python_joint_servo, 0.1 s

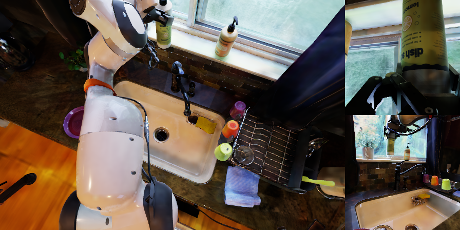R joints 30 29 -4 -65 -39 129 55, 797 303 454, 75 -18 -64, 23 97 -1, 62. Camera 306 55 912, 31 13 -94, 41 -91 1
arm.servo_j([0.532, 0.515, -0.069, -1.129, -0.686, 2.255, 0.961])
arm.gripper.move(0.062)

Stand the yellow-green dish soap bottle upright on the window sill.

arm.servo_j([0.373, 0.641, -0.064, -0.969, -0.561, 2.347, 0.762])
arm.gripper.move(0.022)
